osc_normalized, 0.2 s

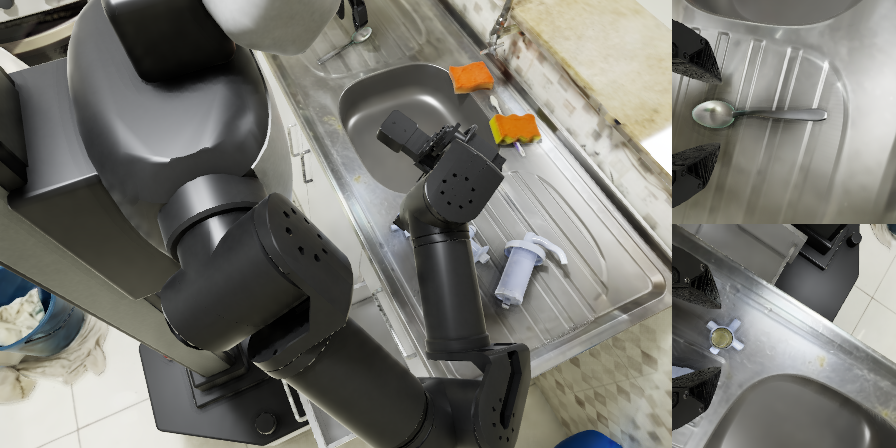R 323 -56 83, -6 27 -96, 86 49 9, 60. L 451 496 69, 17 5 -98, -26 96 0, 59. Camera 23 -383 819, 19 43 -89, 91 -40 0

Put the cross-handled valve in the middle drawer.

[0.006, 0.007, -0.131, 0.000, 0.001, 0.000, -0.30, 0.000, 0.000, 0.000, 0.000, 0.000, 0.000, -0.29]
